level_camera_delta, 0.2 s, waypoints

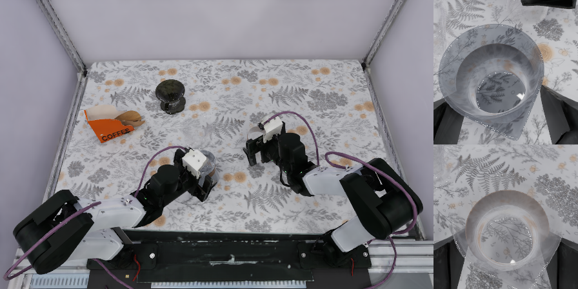R 113 878 500, -49 36 80, 85 0 52, 86. L -57 878 397, 65 34 68, 72 2 -70, 86. Camera 953, -2 87 49, 100 2 0

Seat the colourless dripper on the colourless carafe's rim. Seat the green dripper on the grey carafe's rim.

R498490505504500502501 L498504499499500501501
